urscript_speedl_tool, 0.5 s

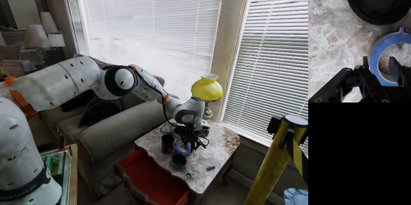R 217 678 700, -3 100 -2, -69 0 72, 39. Camera 728, 0 45 89, 100 0 0

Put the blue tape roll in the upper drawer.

speedl(in_tool([-0.001, 0.001, 0.028, 0.00, 0.00, 0.00]), a=5)
rq_move(144)
